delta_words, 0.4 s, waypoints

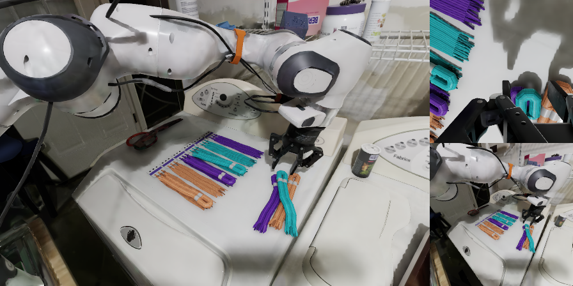R 160 414 455, -27 96 6, 93 28 -25, 48. Camera 446, -5 57 82, 100 8 0

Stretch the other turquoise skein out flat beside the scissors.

R left 6 down 10 near 18 tipaway 1 open 1
